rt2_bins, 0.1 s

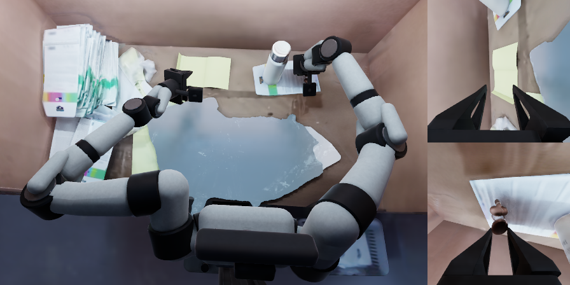R 614 -243 48, 34 -24 -91, 0 97 -25, 29. L 514 179 117, 64 -46 -61, -67 4 -74, 50. Base. Camera 100 54 903, 25 4 -97, 5 -100 -3

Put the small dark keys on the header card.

0 127 133 121 129 129 128 188 128 128 128 128 128 128 112 128 128 128
